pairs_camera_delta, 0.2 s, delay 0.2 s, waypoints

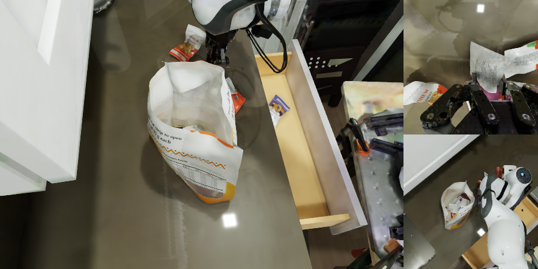R 25 -184 756, -16 51 85, 20 86 -48, 38. Camera 630, 0 -45 -89

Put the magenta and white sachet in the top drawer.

position x=-3 y=-5 z=+11 rotation rx=+1.6 ry=-0.6 rz=-0.9 grip=-38
